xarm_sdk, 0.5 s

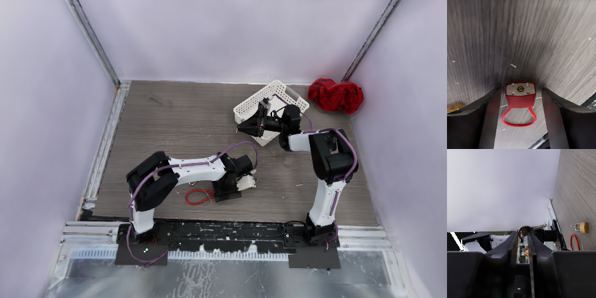R 370 -44 175, 18 98 -1, -1 0 -100, 14. L 159 41 14, 0 -4 -100, -98 -21 1, 52. Camera -138 22 933, 48 0 -88, 1 -100 1
right.set_servo_cartesian([370.3, -43.7, 175.1, -90.4, 0.8, -10.3])
right.set_gripper_position(138)
left.set_servo_cartesian([158.7, 41.0, 13.8, 179.6, -2.4, -77.9])
left.set_gripper_position(494)

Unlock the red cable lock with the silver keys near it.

right.set_servo_cartesian([370.2, -43.7, 175.0, -90.4, 0.8, -10.1])
right.set_gripper_position(65)
left.set_servo_cartesian([160.3, 38.4, 14.9, 179.6, -3.0, -77.8])
left.set_gripper_position(95)
